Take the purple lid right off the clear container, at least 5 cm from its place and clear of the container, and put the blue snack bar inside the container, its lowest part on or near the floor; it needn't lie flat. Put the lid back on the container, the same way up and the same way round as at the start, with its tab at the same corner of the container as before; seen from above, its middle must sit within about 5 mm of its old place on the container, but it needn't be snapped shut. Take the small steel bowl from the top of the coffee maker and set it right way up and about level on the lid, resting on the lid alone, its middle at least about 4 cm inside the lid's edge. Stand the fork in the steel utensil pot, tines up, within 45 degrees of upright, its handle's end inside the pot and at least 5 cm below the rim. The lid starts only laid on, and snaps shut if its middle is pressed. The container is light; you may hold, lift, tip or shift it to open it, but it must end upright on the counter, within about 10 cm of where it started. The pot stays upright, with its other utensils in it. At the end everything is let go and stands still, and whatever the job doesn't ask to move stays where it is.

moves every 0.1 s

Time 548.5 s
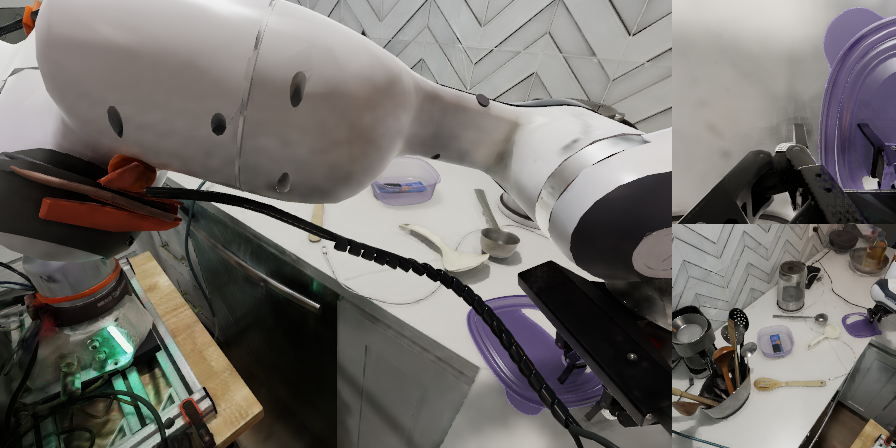C534 R575601302500600500485500599036e456520317

hold
hold
hold
R500501501500500501465
R500501500500500501465
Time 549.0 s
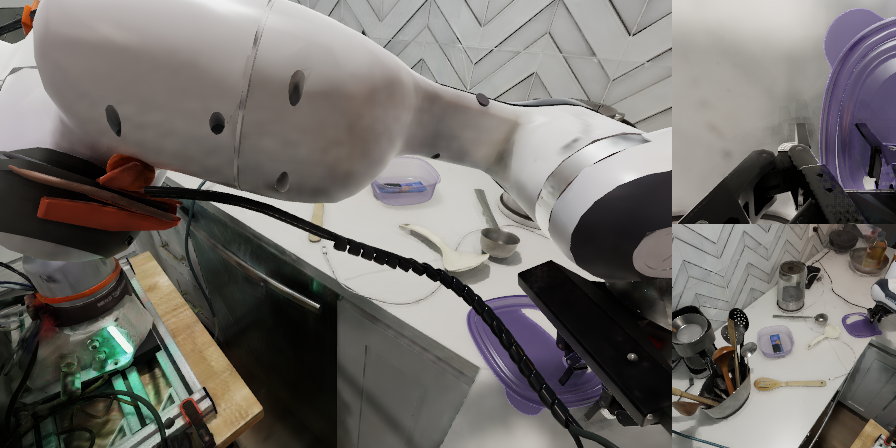C534 R575601302500600500485500599033e455520317

R500501500500500501468
R500501500500500501477
R500501500500500501481
R500501500500500501481
R500501500500500501481
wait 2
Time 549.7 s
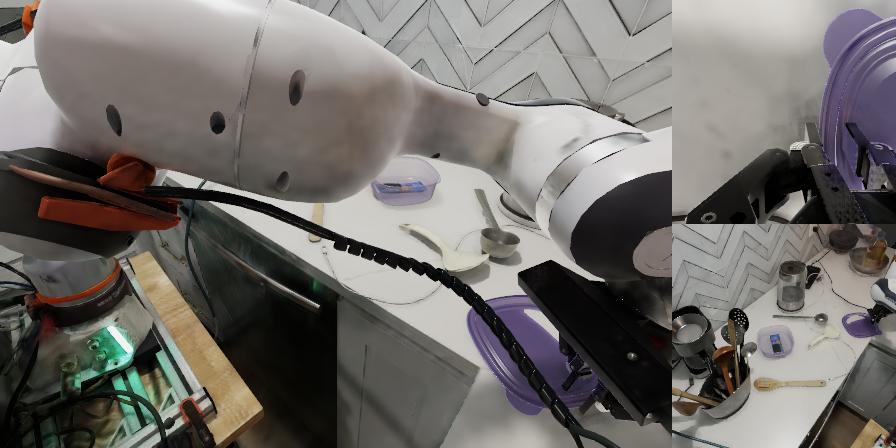C534 R575601302500600500485500599019e455520317

hold
hold
R502491499
R502481499
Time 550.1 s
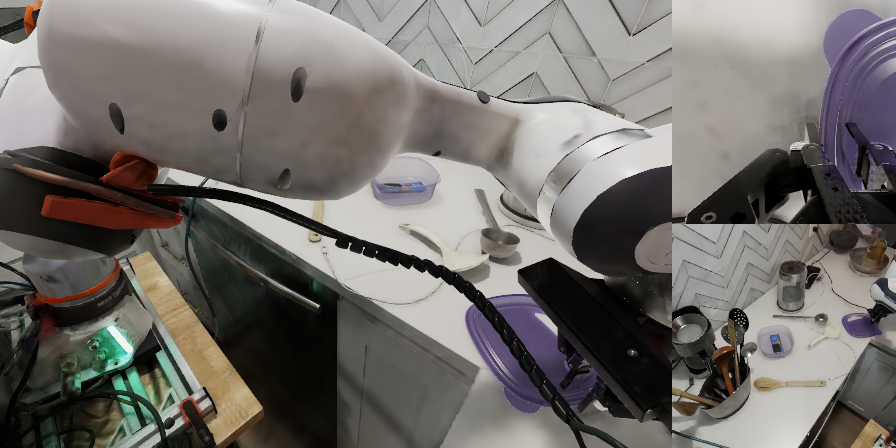C534 R574601302499600500485500599019e456520317

R503462499
R502445500
R499440509
R497440517
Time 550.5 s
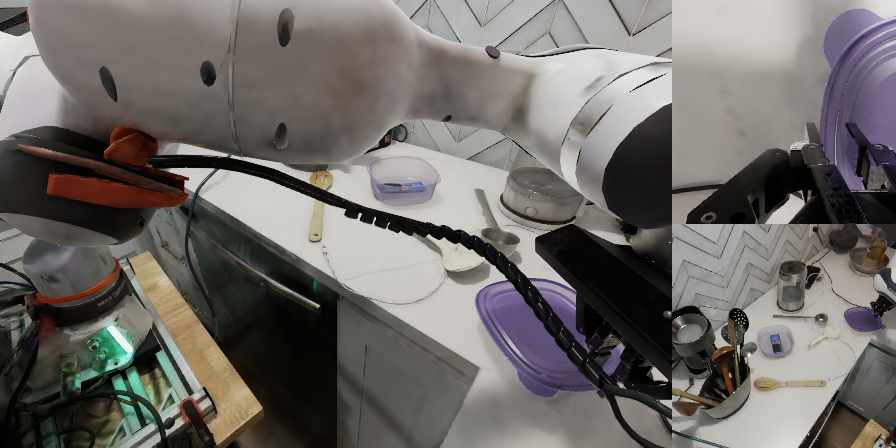C534 R575590301498600498487501599019e456519319

R492455534
R487469548
R480483567
R472493582
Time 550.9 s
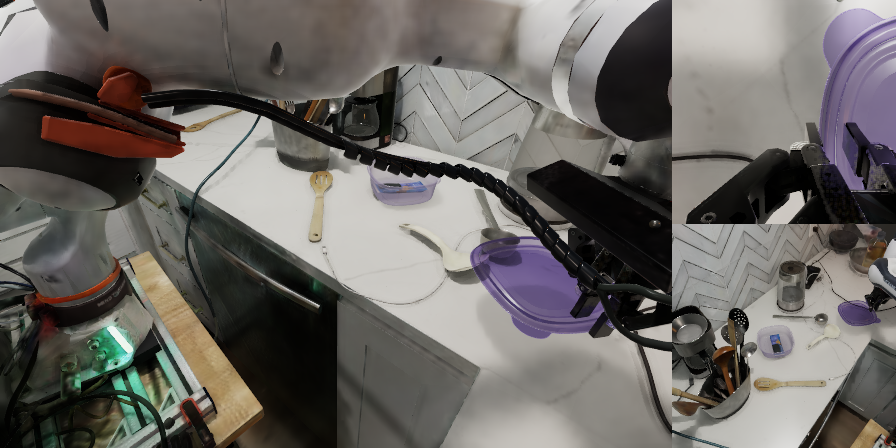C534 R575579312499600499485501599019e455513323

R466497591e468456505
R463499594e467457506
R462500592
R462501589
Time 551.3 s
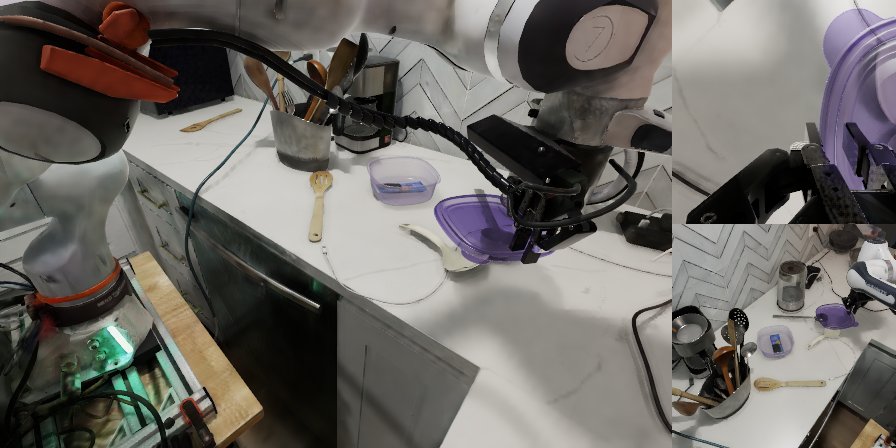C534 R568577345497600501485499599019e450504327

R462502589499500497490
R462503590
R462503591
R463503591
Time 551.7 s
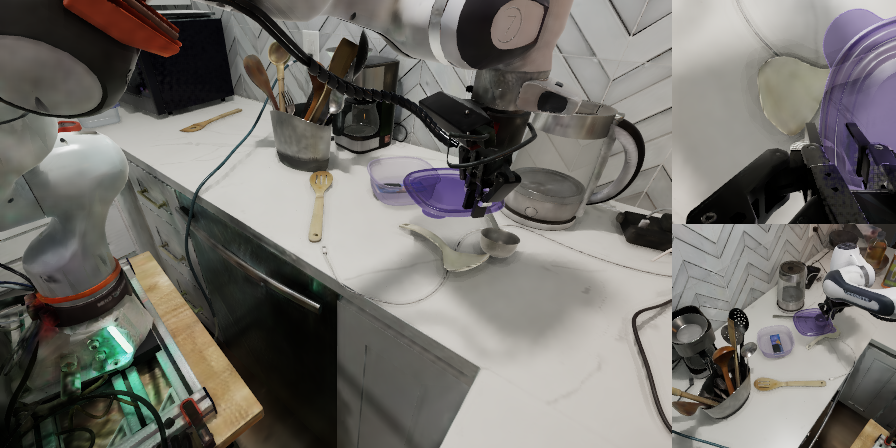C534 R559576373499600500483500599019e447497333

R465503590e493486523
R467503588e497490523
R472504579
R476506569
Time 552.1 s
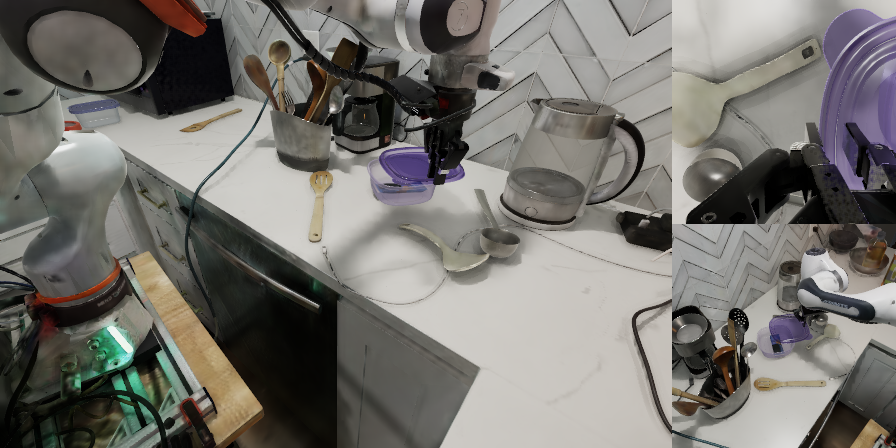C534 R551576400498600500484500599019e447495340

R482512552
R486516540
R492521522
R497524510
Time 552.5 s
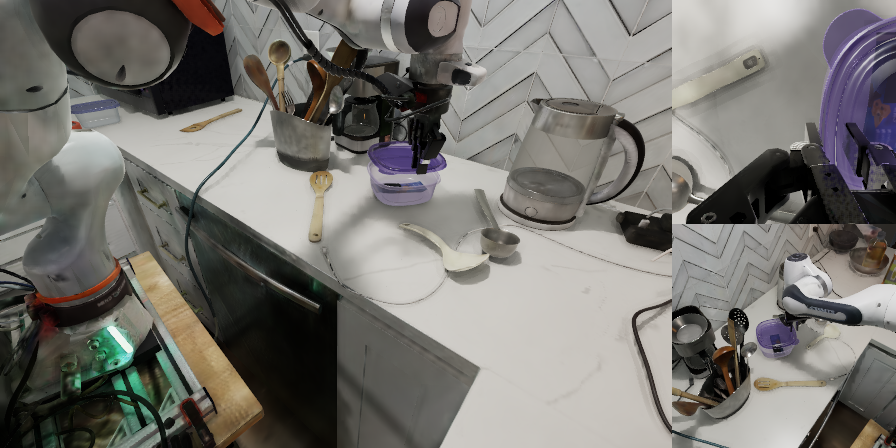C534 R547578412498600499484501599019e449496345

R500521503
R501516501
R501512502
R500509503
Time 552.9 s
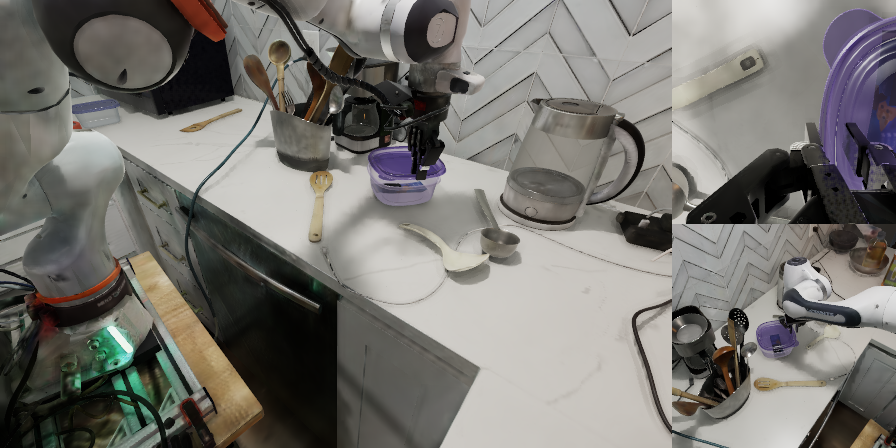C534 R547581412499600499484501599019e449496345

R499507503
R498505501
R499502499
R500500498
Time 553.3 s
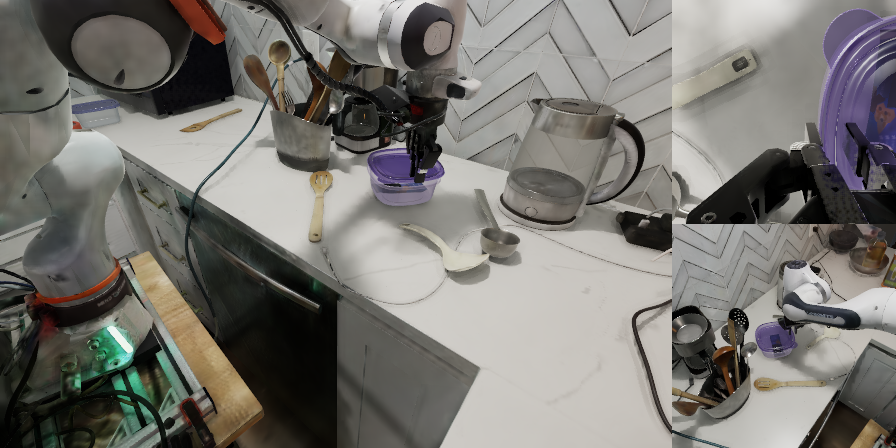C534 R547583413500600500485500599019e449496344

R500498498
R499498499
R499498500
R499498500
R499498500
R499498500
R499498500
R499498500
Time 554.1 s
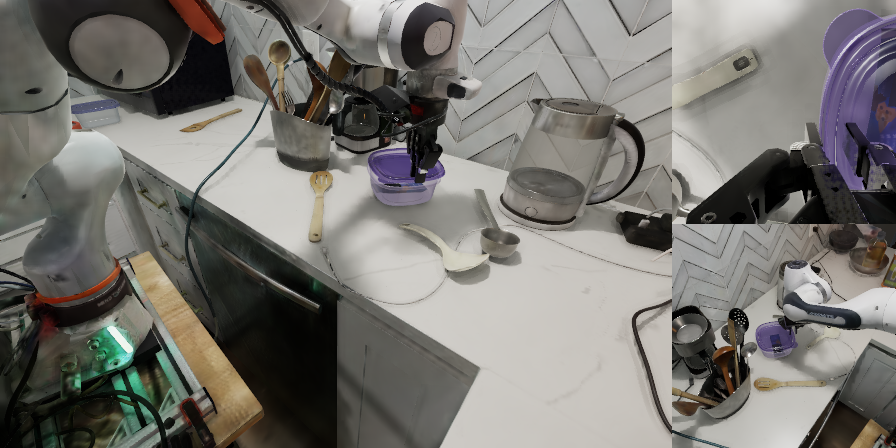C534 R547583413500600500485500599019e449496344

hold
hold
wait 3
R499504499
R499508499
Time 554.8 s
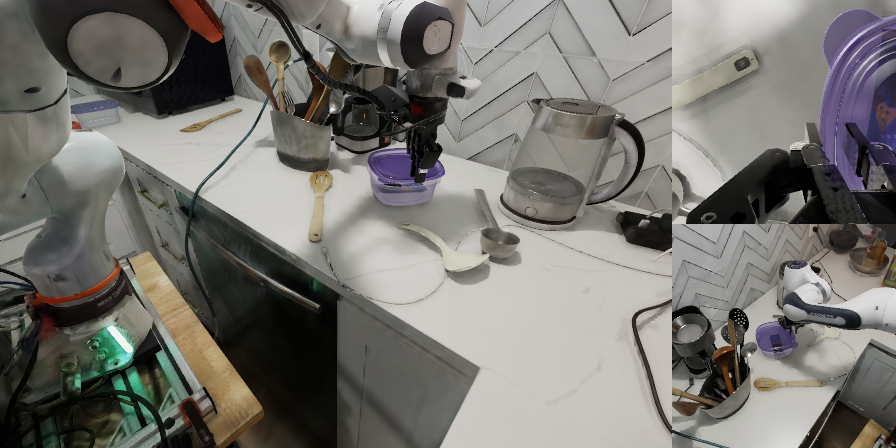C534 R547583413500600500485500599019e449496344

R499510500
R501509500
R502510501
R504511502
